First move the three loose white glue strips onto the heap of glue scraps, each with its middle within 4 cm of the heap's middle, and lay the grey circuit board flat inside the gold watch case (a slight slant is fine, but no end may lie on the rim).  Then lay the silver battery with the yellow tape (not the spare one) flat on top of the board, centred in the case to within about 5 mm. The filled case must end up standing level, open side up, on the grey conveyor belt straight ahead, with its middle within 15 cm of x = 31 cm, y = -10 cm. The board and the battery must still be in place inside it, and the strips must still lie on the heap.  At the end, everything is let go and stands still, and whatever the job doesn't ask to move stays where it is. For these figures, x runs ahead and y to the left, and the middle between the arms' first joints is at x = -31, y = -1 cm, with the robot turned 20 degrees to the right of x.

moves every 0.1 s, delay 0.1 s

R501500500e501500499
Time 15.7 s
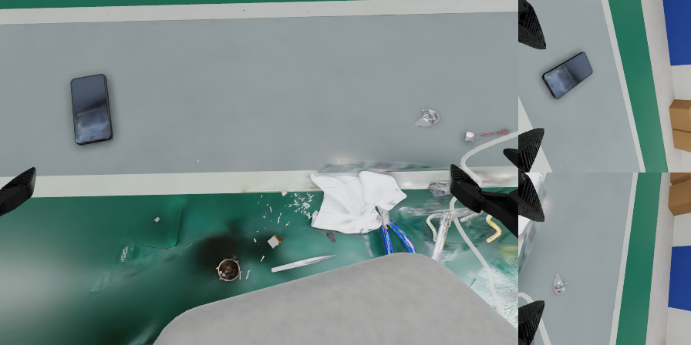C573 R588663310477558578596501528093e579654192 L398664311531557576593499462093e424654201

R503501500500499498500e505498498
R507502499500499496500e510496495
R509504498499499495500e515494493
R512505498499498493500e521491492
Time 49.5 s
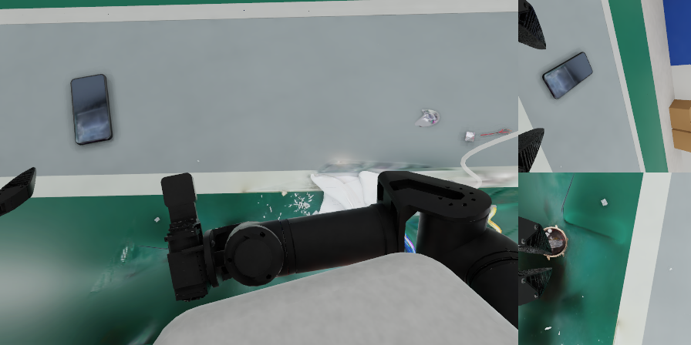C573 R475706277497598521600501508016e561633270 L398664311531557576593499462093e424654201

R537498504501531498500e502469525
R538499506502531498500
R537499503501532499500
R536499501500532499500
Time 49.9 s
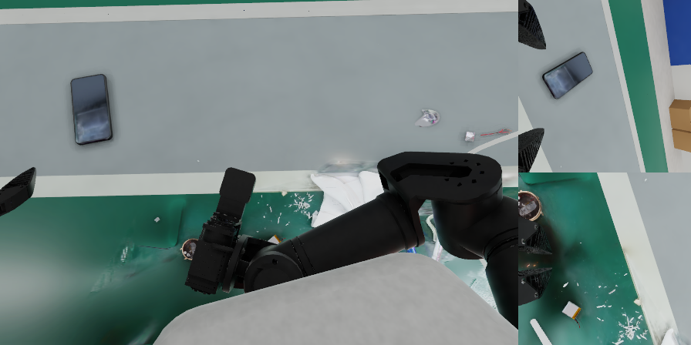C573 R489706279508598521594500465016e563625276 L398664311531557576593499462093e424654201

R535500502500530499500
R533500503500529500500
R526501501500521500500
R518501500500512500500
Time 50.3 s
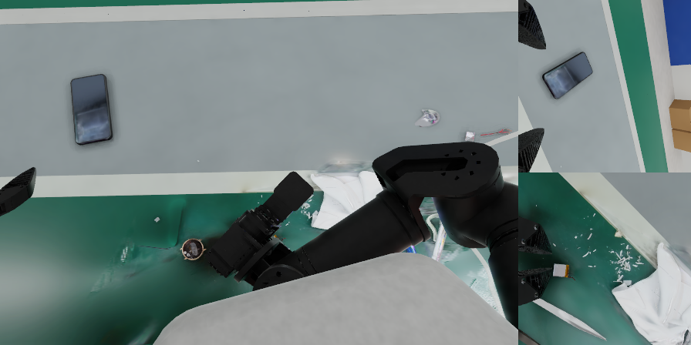C573 R504706280516597516569501427016e563621279 L398664311531557576593499462093e424654201

R508500498499505500500e499495503
R501500498e497495503
R496498500
R497499499
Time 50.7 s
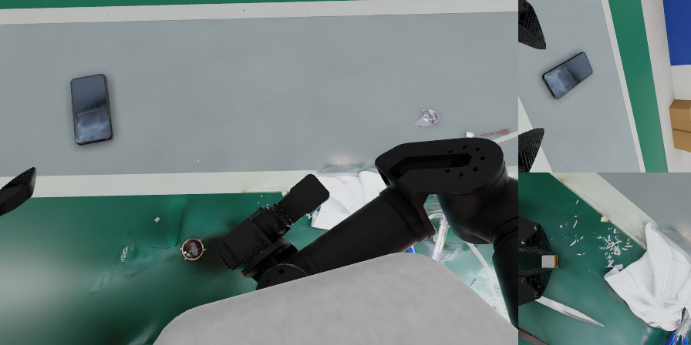C573 R508707281518597514563500422016e564620279 L398664311531557576593499462093e424654201

R497499498
R497499498
R497499499
R498499499
hold
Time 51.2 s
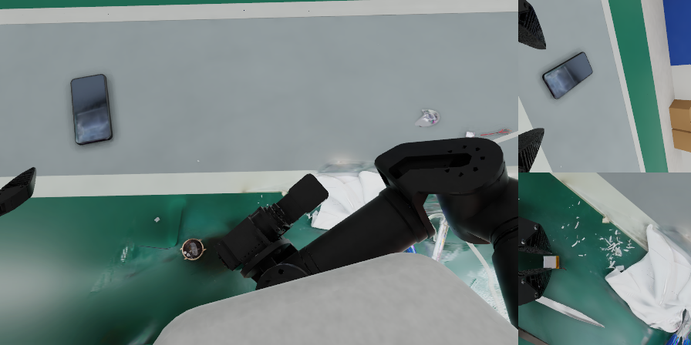C573 R507707281517597514563500422016e564620279 L398664311531557576593499462093e424654201

hold
hold
R501505499500501500510
R501510499500501500510
R501513500500500500508
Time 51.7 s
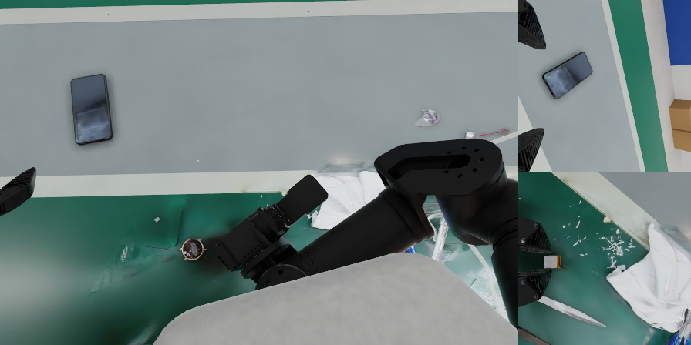C573 R507707280517598514563500422021e563621279 L398664311531557576593499462093e424654201

R502514500e497502499
R503512501e497500500
R502507502
R501505502
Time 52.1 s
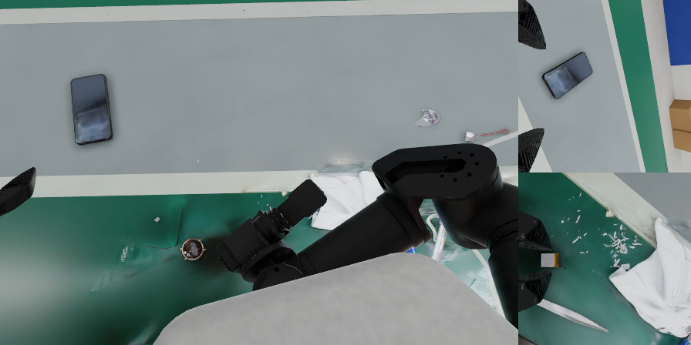C573 R507712280517598514563500422026e563622278 L398664311531557576593499462093e424654201

R501505500
R501503501
hold
hold
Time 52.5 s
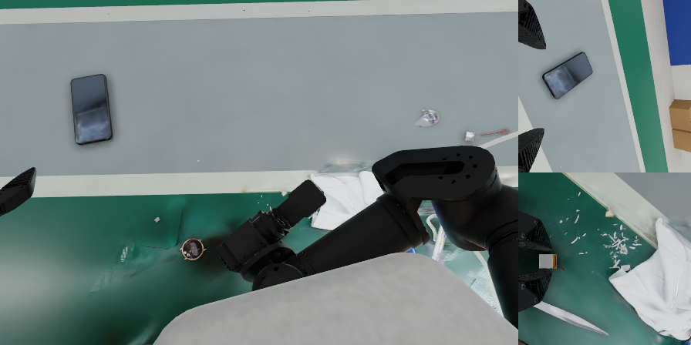C573 R507713280517598514563500422026e563623278 L398664311531557576593499462093e424654201

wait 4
R501500500500500499474
R501500500500500499474
R500500500500500500482
R500499501500501500483
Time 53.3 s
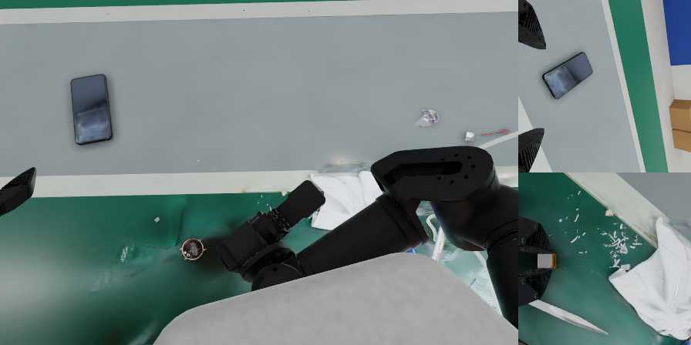C573 R507714280518597514563500422018e562622278 L398664311531557576593499462093e424654201

R500499501500500500483
R499493500
R499486500
R488482499500496500490
R478481497500491500490
R469486497501481501490
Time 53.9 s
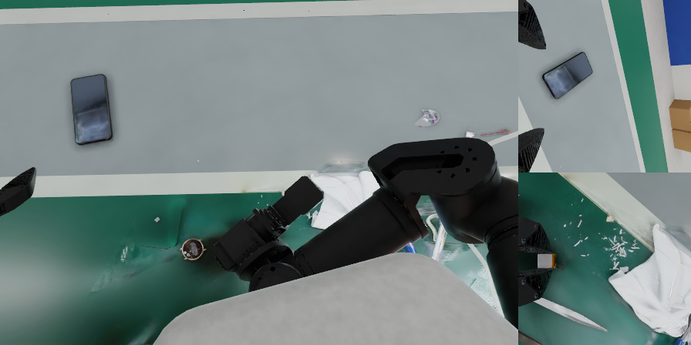C573 R505709280518597514566499425018e561619280 L398664311531557576593499462093e424654201

R467492497501474501490
R468496496500471500490e493491504
R468498497500470500490
R468499499501470500490
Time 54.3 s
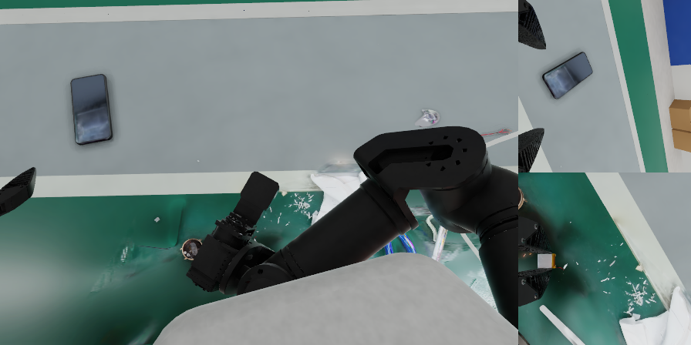C573 R490706277510598520592499460018e556615281 L398664311531557576593499462093e424654201

R468499499501470501490
R468500496500471500490
R467499498500471500490
R467501497499473501490
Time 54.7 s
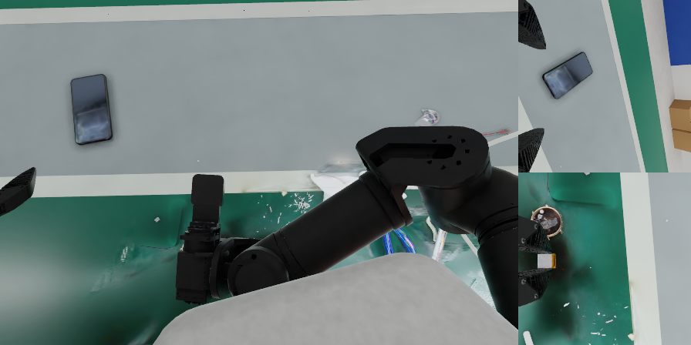C573 R477706276500597523600499506018e556618280 L398664311531557576593499462093e424654201

R467501497500474501490
R475502497500483501490
R482503496498492501490
R490501497498496500490
